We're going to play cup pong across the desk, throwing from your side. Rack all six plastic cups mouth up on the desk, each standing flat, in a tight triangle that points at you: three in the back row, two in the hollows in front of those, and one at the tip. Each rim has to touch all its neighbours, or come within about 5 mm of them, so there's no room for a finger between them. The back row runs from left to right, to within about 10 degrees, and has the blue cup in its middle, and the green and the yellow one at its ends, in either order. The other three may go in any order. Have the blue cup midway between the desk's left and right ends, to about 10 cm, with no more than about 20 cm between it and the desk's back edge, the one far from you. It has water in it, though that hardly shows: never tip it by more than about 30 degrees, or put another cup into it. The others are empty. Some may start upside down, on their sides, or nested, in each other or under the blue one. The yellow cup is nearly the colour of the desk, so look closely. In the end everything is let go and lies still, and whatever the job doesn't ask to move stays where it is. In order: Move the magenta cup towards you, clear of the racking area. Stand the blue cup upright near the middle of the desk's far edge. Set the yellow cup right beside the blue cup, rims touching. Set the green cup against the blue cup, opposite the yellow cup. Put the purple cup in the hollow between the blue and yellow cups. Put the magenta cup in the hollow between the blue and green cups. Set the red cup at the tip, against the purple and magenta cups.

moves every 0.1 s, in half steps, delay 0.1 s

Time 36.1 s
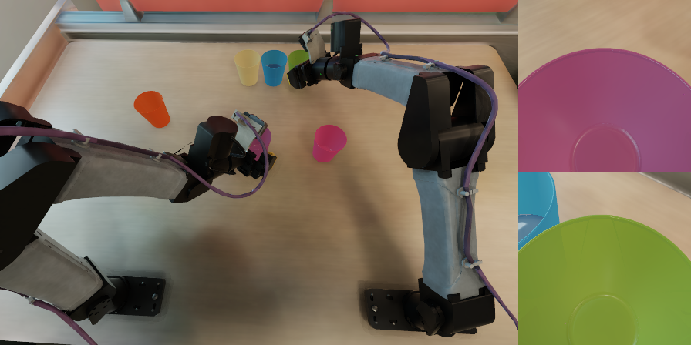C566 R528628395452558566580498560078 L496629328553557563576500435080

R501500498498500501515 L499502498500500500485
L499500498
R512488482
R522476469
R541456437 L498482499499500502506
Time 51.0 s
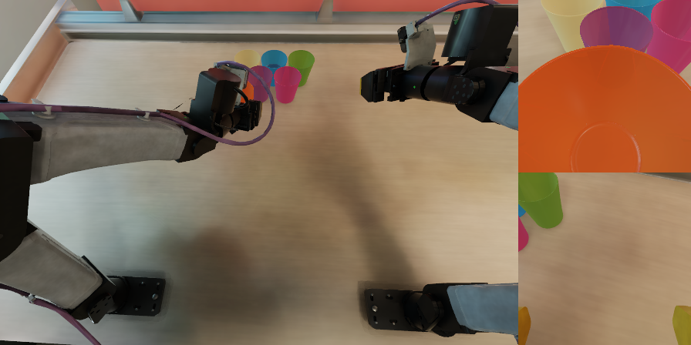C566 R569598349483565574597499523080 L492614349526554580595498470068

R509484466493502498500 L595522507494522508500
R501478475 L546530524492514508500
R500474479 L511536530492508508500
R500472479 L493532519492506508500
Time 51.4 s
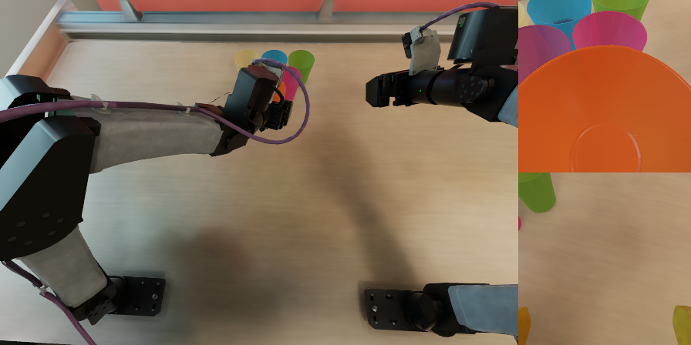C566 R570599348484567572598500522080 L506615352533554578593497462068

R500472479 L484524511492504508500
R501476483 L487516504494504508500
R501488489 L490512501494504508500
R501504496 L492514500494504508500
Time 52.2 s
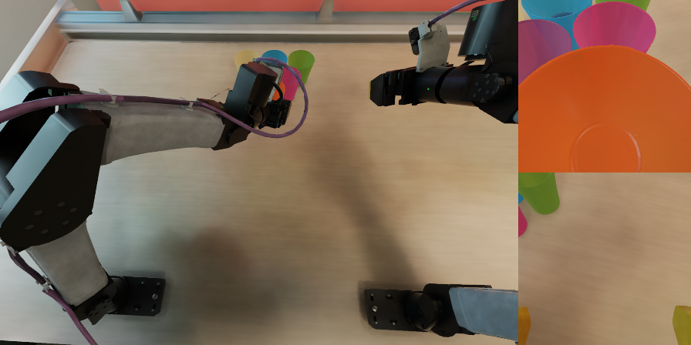C566 R570595345484567573598499522080 L504617354532557576592499461068

R501506502 L499508496
R501506502 L498506499
R500504500 L498506499
R500504500 L498506499
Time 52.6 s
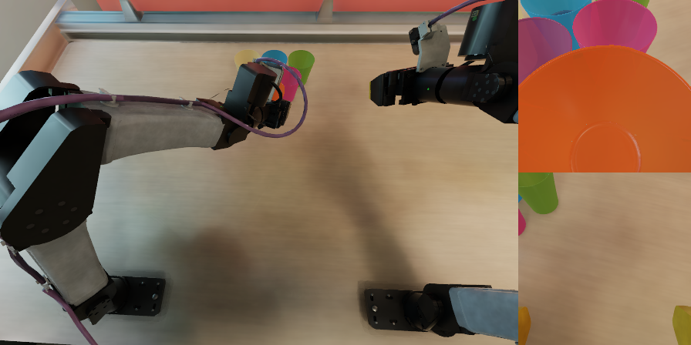C566 R571595345485567573598499522080 L505617354532557575592500461068

R498504501 L498504499
R498504501 L498504499
R500504500
R501504502
R500504500
R498504501
R498504501
R500504500
R501504502
R500504500
R500504500
hold
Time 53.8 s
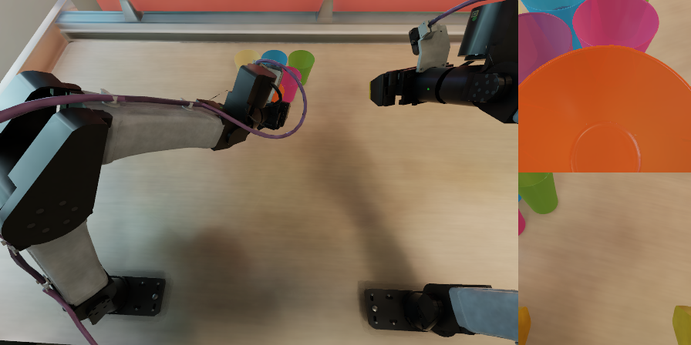C566 R571595345485567573598499522080 L504618353532558575592500461068

hold
L505514511
L508528521503500497500
L508526521
L511516526505500496500
L518498528510500493500
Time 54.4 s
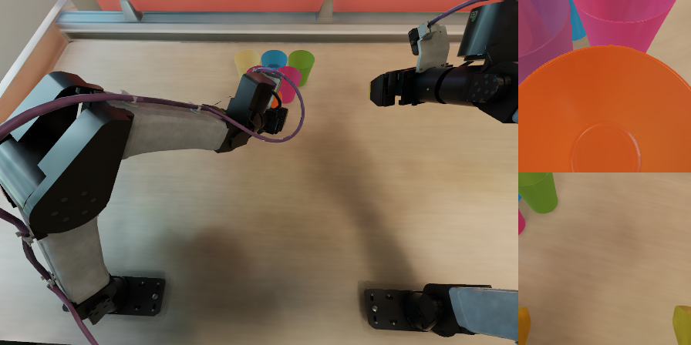C566 R571595345485567573598499522080 L503626355530561574592501462068

L522492533512502490500
L522490535512502492500
L522482535512502492500
L520484528509502493500
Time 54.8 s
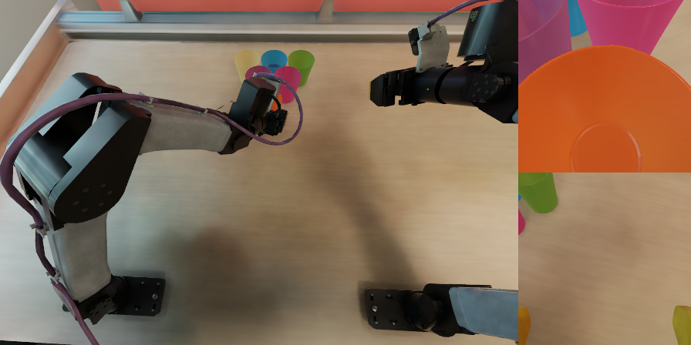C566 R571595345485567572598499522080 L504629357531558575592501462068

L519488524507502496500
L517492524505502496500
L517496524505502496500
L515498523
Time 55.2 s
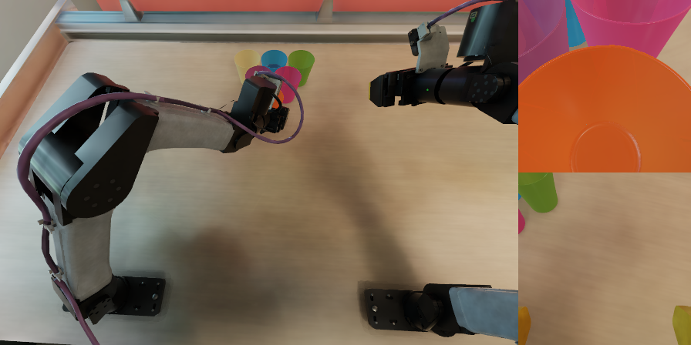C566 R571595345485567572598499522080 L505629360531556577593500462068

L513498515
L511498511
L510498507
L510498507
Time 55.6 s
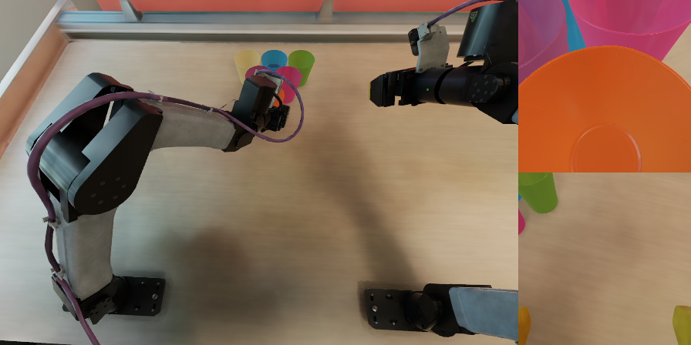C566 R571595345485567573598499522080 L506629361532555577593500462068

L510498507
L510498507
L508498506
L505498503
hold
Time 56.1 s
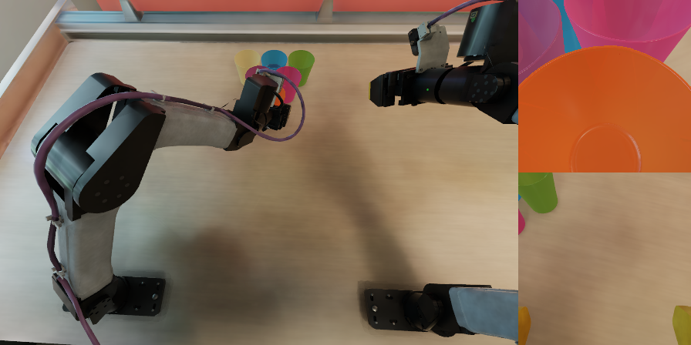C566 R571595345485567573598499522080 L507629362532554578592500462068

hold
hold
L500498500498500501525
L500500500498500501525
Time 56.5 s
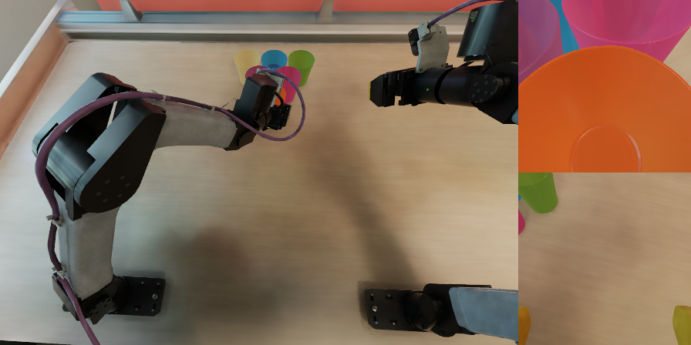C566 R571595345485567573598499522080 L507629362533555577592500461077

L500498500500500500515
L498496501
L492486488
L489478474
L477460448
